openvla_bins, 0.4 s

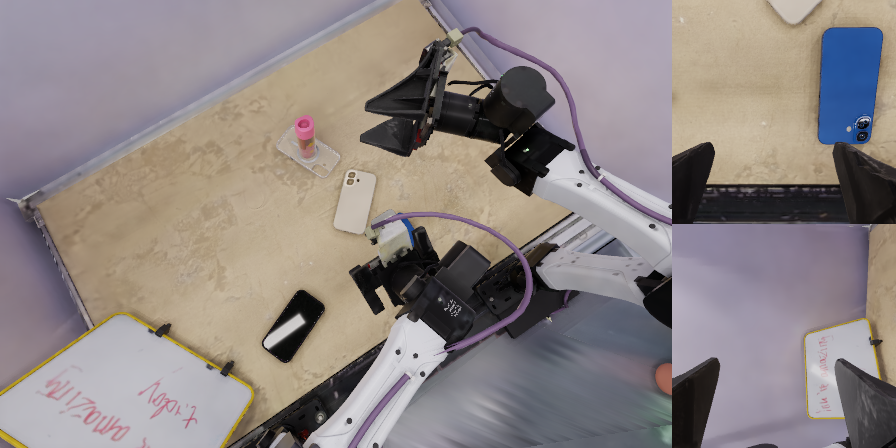R 52 -153 531, -98 -22 5, 0 20 98, 90. L 103 92 693, -30 -28 91, 84 -52 11, 90. Camera 837, 0 -20 -98

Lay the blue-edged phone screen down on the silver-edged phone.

128 128 128 128 128 128 254 128 128 128 128 128 128 255
